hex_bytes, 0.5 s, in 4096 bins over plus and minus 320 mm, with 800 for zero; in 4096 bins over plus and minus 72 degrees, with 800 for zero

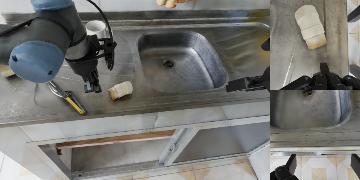R 341 411 337, -10 87 48, 99 3 15, 87. L -88 493 373, 21 98 3, 13 0 -99, 0. Camera 663, 6 79 61, 100 -7 0

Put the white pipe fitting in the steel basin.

8008008008008008000068637E87DF81A7F678A83F
